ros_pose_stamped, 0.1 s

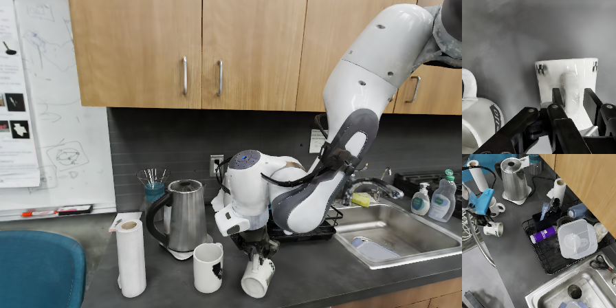R 465 122 100, 13 -29 -95, -88 -48 3, 30. Camera 65 506 549, 79 -55 -25, -56 -82 4
pose: {position: {x: 0.4650, y: 0.1223, z: 0.1000}, orientation: {x: 0.851, y: -0.500, z: 0.131, w: 0.095}}
gripper: {position: 0.0300}

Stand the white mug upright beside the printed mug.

pose: {position: {x: 0.4589, y: 0.1207, z: 0.1076}, orientation: {x: 0.866, y: -0.499, z: 0.037, w: 0.026}}
gripper: {position: 0.0303}
